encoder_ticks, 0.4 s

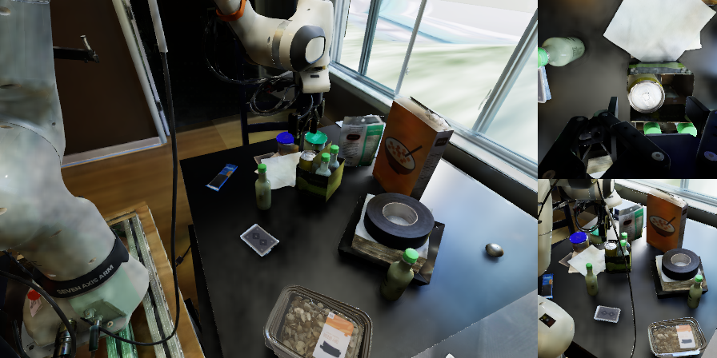R joints -7 22 19 -116 -11 137 93, 588 119 205, 0 0 -100, 96 30 0, 77. Camera 142 -403 627, 39 65 -65, 85 -53 -2
1971,2301,2262,727,1920,3602,3107,77

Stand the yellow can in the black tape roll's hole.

1973,2374,2238,740,1893,3659,3106,78
